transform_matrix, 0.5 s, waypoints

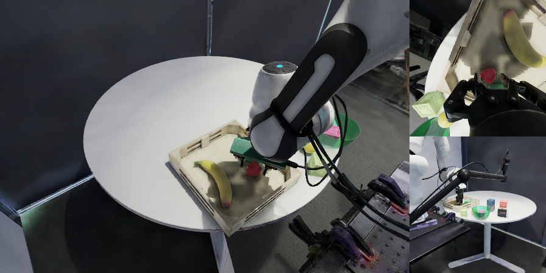R 474 97 31, 0 0 -100, 88 47 0, 69. Camera 222 490 608, 56 -44 -71, -61 -79 1
matrix: -0.473 0.881 0.002 0.474 0.881 0.473 0.000 0.097 -0.001 0.002 -1.000 0.031; gripper: 0.069

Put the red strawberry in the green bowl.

matrix: -0.480 0.877 0.001 0.471 0.877 0.480 -0.001 0.096 -0.001 0.001 -1.000 0.029
